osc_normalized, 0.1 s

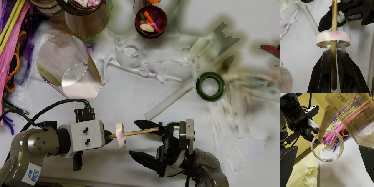R 193 6 105, 34 90 26, 76 -10 -64, 81. L 193 66 124, 12 -74 -66, -99 -17 2, 7. Camera 166 15 864, 16 -2 -99, 2 -100 2

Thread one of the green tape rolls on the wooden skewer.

[-0.001, -0.010, 0.000, 0.000, 0.000, 0.000, -1.00, 0.000, 0.000, 0.000, 0.000, 0.000, 0.000, 1.00]
